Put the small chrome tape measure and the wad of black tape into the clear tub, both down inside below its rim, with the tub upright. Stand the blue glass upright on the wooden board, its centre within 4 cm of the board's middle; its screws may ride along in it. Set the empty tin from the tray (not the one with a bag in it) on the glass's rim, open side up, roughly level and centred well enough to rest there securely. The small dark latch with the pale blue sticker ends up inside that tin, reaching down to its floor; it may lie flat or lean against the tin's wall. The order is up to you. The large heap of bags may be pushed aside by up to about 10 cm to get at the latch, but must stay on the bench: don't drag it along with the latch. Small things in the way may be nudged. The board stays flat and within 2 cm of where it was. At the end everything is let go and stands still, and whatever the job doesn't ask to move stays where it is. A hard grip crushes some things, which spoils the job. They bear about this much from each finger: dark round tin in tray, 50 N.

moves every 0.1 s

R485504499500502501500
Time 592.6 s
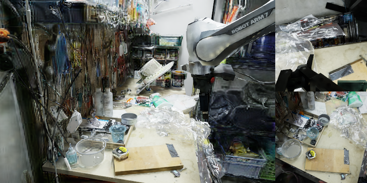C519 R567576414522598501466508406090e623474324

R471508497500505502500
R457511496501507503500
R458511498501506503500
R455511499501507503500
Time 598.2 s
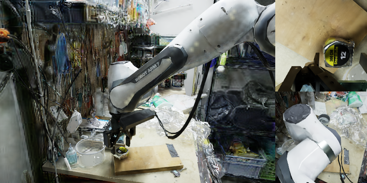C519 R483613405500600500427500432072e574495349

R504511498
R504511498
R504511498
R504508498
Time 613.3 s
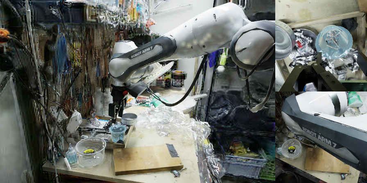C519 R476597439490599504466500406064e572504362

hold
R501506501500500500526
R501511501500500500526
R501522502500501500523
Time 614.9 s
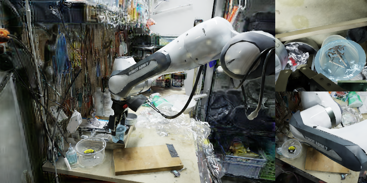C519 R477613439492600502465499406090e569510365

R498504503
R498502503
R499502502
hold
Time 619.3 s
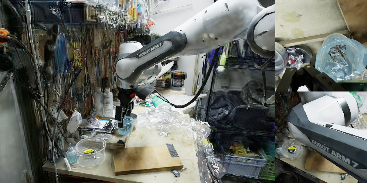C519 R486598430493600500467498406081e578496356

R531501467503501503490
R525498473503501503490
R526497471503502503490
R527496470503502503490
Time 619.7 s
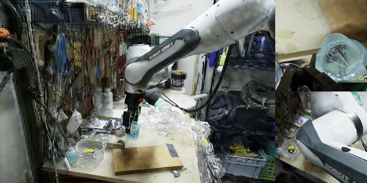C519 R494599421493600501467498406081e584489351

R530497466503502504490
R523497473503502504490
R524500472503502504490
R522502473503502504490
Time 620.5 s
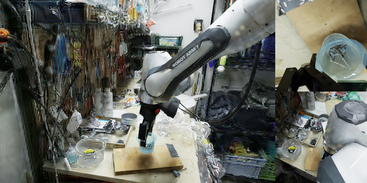C519 R508604406493600501467499406081e594481342

R501509495503502504490
R499509497502502503490
R497506498502502503490
R495505500502502504490
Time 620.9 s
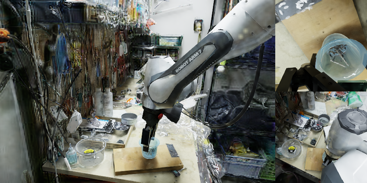C519 R511607404494600501467499406081e595481341

R493505502503502504490
R492506503503502504490
R491506503502502504490
R491507504502502504490
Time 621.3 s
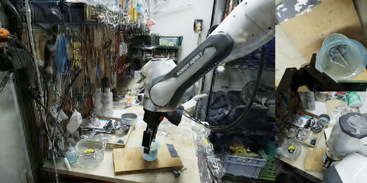C519 R512609404493600502467499406081e595481341

R490505505502502504490
R489504505502502503490
R489503505502502503490
R489502505502502503490
R489502505502502503490
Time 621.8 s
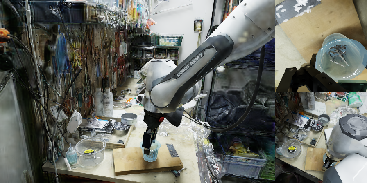C519 R512609404493600502467499406081e594481341

R489502505502502503490
R490502504502502503490
R493502503
R495502503
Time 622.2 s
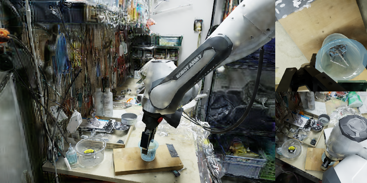C519 R510610404491600503466500406081e594481342

R496502502
R498502501
R498502501
R499502500
hold
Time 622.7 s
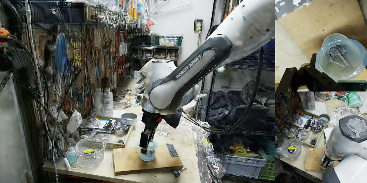C519 R509610405490599504465500406081e594481342

R499502500499500500514
R499502500499500500509
R499502500499500500509
hold
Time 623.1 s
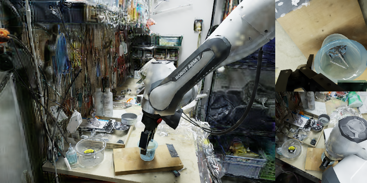C519 R509611405490599503465500406090e593482342

R500498501
R500495501
R501495500
R502496500
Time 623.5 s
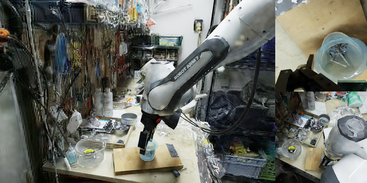C519 R508611405490599504465500406090e593482343

R503497499
R504497498
R504497498
R505483498500498499500
R506469498500496498500
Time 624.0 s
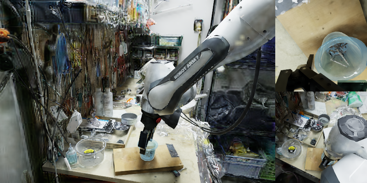C519 R508610405490599503466500406090e593482342

R496464508499495497500
R485464518500494496500
R481473522500494497500
R475488529500494496500
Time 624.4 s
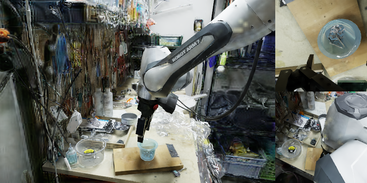C519 R504598407491600502471499404090e594481341

R471502534500494495500
R467512539500494495500
R464521542500494494500
R463525544500494494500
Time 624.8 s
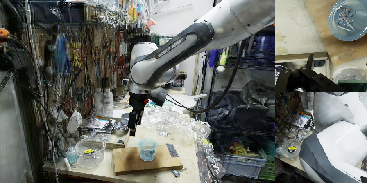C519 R496597415493600500476498403090e588486347

R465526542501494494500
R473522535501495495500
R477520531501496495500
R481517527501496495500
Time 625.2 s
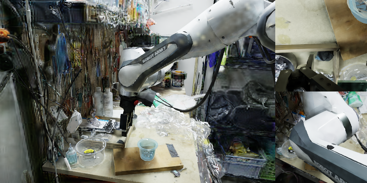C519 R488603422496600498481498402090e579494354

R484515526502497496500
R486514524502497496500
R488514521502497496500
R491513519502498496500
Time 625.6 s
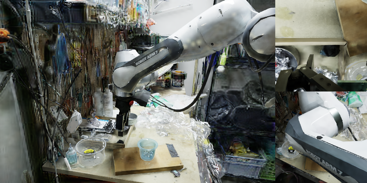C519 R484605426497600498483498401090e575499358

R492512517502498497500
R493511517502498497500
R493511516502498497500
R494510516502498497500
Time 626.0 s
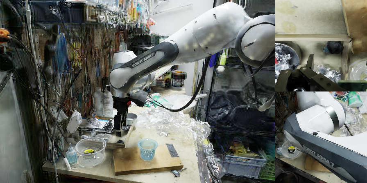C519 R482606428498600498485497401090e573502359

R496510514502499497500
R498509512503499497500
R500507510503500497500
R501506509503500497500
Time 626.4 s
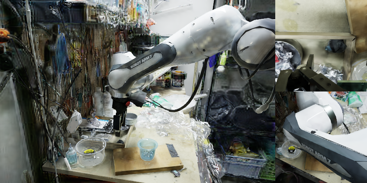C519 R481607429498600498486497401090e572504360

R501506508502500497500
R501506508502500497500
R500506507
R499505505
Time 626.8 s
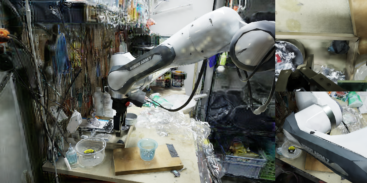C519 R481608431500600499487499401090e571505361

R499503503
hold
hold
R500498499
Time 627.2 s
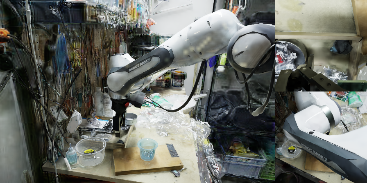C519 R481609431500600500486500401090e570506362

R501498498
R501499498
R501499498
R501499498
R501499498
R501499498
R501499498
R501499498
R501499498
R501499498
R501499498
R502499499
R502499499
R502504500500500500464
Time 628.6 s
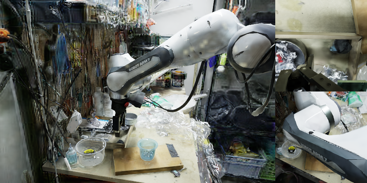C519 R481609431500600500486500401088e570506362

R502508501500500500464
R502513502500500500467
R501517504501500501477
R499522506501500501486
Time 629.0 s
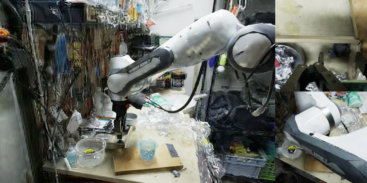C519 R482611430502600499486499401056e570506362

R498526507
R496526508
R496525507
R495521507
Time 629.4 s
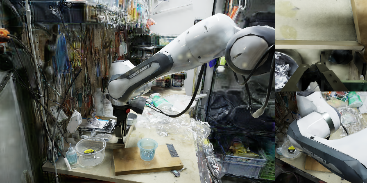C519 R483616430502600498485499401054e570507362

R495518506
R495514506
R495513505
R494512508
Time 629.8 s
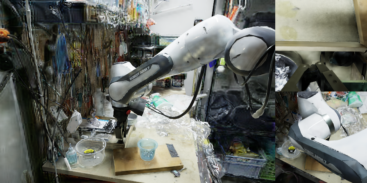C519 R483618430502600499485499401054e569507363

R494511511
R493511515
R493511520
R491510524
R491508526
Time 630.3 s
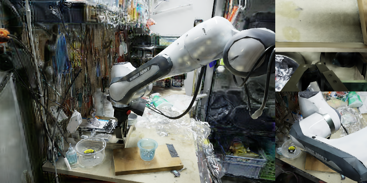C519 R483618432501600499484499401054e569508363

R491508522
R492509517
R493502513
R494495511
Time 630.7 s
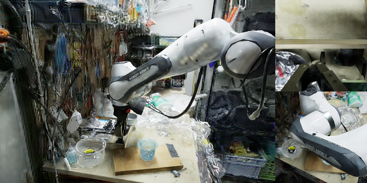C519 R482618435500600500484500401054e569510364

R494495504500504500500
R493497498500510500500
R494501493500514500500
R494502489500516500500
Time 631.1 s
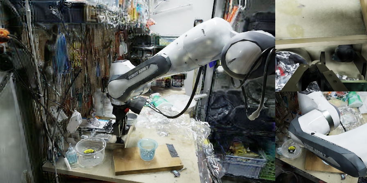C519 R481616434501600500475500403054e569510364

R496506491500512500500
R499509495500508500500
R500508499500504501500
R500509502
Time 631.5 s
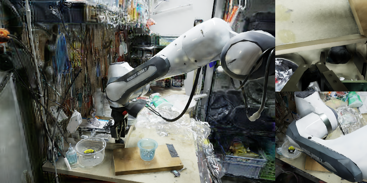C519 R481618431502600499468500405054e568510363

R499510504
R498510504
R496511504
R495512504501501503500
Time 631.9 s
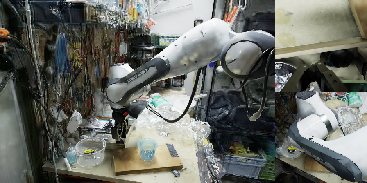C519 R482619431502600499468500405054e568510363

R494510505501501503500
R494509505
R494508504
R494508504
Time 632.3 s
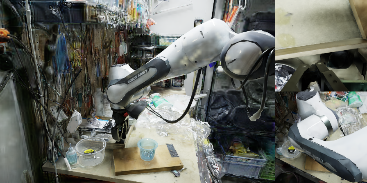C519 R482620431502600499468500405054e568510363

R494508504
R495507504
R496505504
R497503503
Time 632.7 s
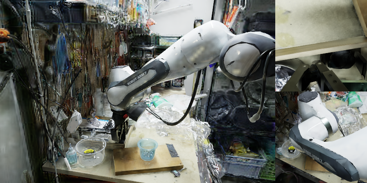C519 R481622432500600500467500406054e567510363

R498501502
R498499501
R498498501
R498498501
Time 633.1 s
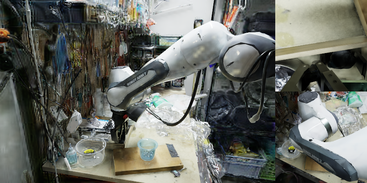C519 R480622432500600500467500406054e567511363

R499498501
hold
hold
hold
hold
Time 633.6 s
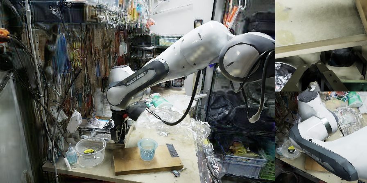C519 R480622432499600500467500405054e567511363

R501501500500500499460
R501501500500500499460
R501500500500500499460
R501500500500500499460
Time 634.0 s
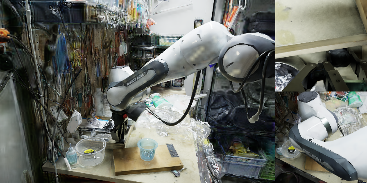C519 R480622432500600500467500405037e567511363

R501500499500500499464
R501500499500500499464
R501500500500500499464
hold
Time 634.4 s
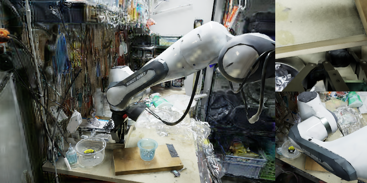C519 R480622432500600500467500405037e567511363

hold
hold
hold
R500485500500496501490
R498471501500491503490
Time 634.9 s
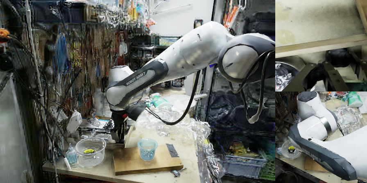C519 R480621432500600500469500405037e567511363

R496452499500485505490
R496436496500481506490
R486434481499479507490
R477439467499477508490
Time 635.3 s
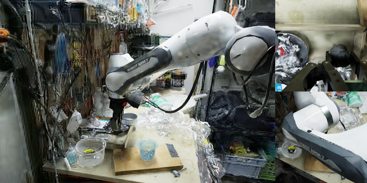C519 R476606432495600501486501401037e569507361

R471459457499478508490
R469477453498480507490
R471491454498482506490
R472499456498483506490
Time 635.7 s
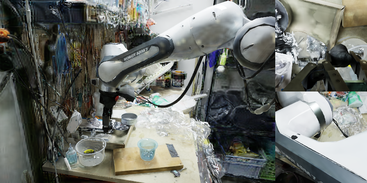C519 R466598421490599499506499400037e570503358

R471501458499483506490
R470501460500484507490
R472513468500488507490
R476523476500492506490
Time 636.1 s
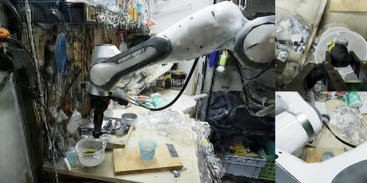C519 R458599410487599497520499402037e568504356

R481530483500495505490
R487525490500497504490
R490522494500498504490
R491517496500499504490
